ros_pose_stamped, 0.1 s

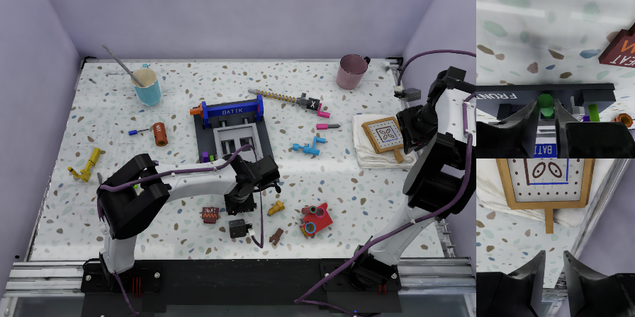R 325 -472 106, 19 0 -98, 24 -97 5, 26. L 246 16 31, 24 4 -97, -16 99 0, 18. Camera -168 10 949, 48 0 -88, -1 -100 0
right_pose: {position: {x: 0.3253, y: -0.4715, z: 0.1059}, orientation: {x: 0.988, y: 0.124, z: 0.096, w: 0.014}}
right_gripper: {position: 0.0259}
left_pose: {position: {x: 0.2462, y: 0.0162, z: 0.0306}, orientation: {x: -0.080, y: 0.990, z: 0.012, w: 0.120}}
left_gripper: {position: 0.0177}

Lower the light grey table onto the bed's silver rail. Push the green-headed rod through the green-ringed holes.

right_pose: {position: {x: 0.3359, y: -0.4640, z: 0.0887}, orientation: {x: 0.987, y: 0.120, z: 0.102, w: -0.011}}
right_gripper: {position: 0.0250}
left_pose: {position: {x: 0.2439, y: 0.0192, z: 0.0316}, orientation: {x: -0.081, y: 0.990, z: 0.006, w: 0.117}}
left_gripper: {position: 0.0000}
